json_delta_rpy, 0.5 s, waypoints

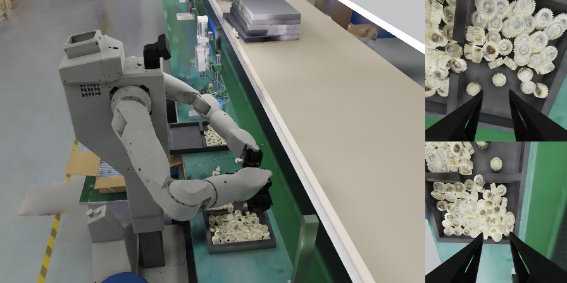R 483 -332 133, -2 18 -98, 100 -1 -2, 46. L 462 -126 63, -25 -4 -97, -18 98 0, 47. Camera 130 -1469 1299, 12 82 -56, 99 -14 0

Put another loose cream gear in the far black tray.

{"right": {"position": {"x": 1.6, "y": 0.4, "z": 2.0}, "rotation": {"roll": 0.0, "pitch": -0.8, "yaw": -0.1}, "grip": 0.53}, "left": {"position": {"x": -2.3, "y": 3.8, "z": -6.4}, "rotation": {"roll": -0.3, "pitch": 0.6, "yaw": -0.1}}}
